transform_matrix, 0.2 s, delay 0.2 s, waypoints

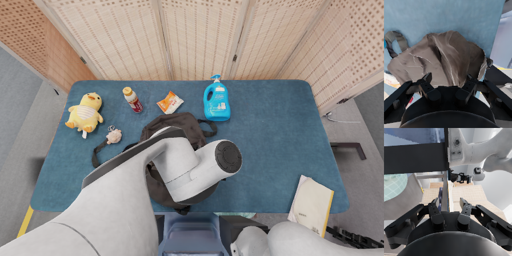R 55 -588 5, 46 89 1, 5 -3 100, 58. L 292 -2 122, 11 26 -96, -99 10 -8, 85. Camera 177 -13 767, 40 1 -92, 1 -100 -1
right matrix: -0.886 0.053 0.461 0.055 0.459 -0.034 0.888 -0.588 0.062 0.998 0.006 0.005; gripper: 0.058
left matrix: -0.078 -0.991 0.108 0.292 -0.960 0.103 0.259 -0.002 -0.268 -0.083 -0.960 0.122; gripper: 0.085

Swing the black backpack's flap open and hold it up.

right matrix: -0.868 0.013 0.497 0.073 0.497 0.015 0.868 -0.573 0.004 1.000 -0.020 0.002
left matrix: -0.094 -0.995 0.019 0.291 -0.965 0.096 0.244 -0.004 -0.245 0.004 -0.970 0.116
